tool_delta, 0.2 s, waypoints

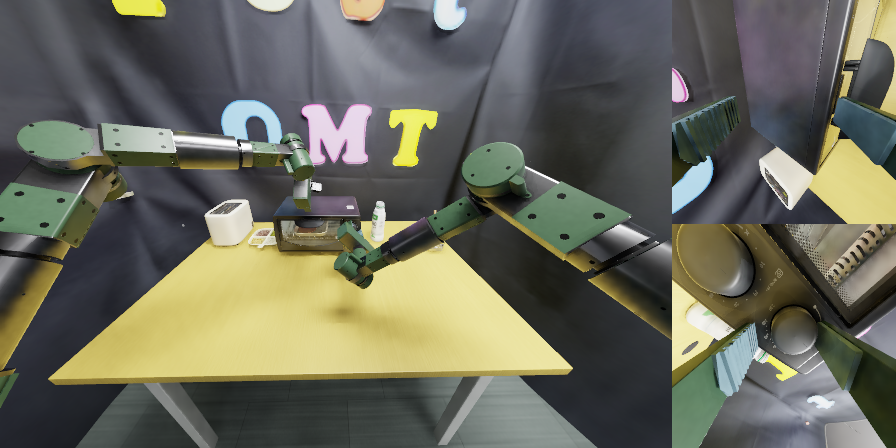R 72 347 661, 0 0 100, -70 -71 0, 53. L -106 228 682, 0 71 71, 1 71 -71, 86. Base. Camera 491, 0 44 90, 100 0 0

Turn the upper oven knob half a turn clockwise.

R502506499500499500471 L500500500500500500499 B500500500
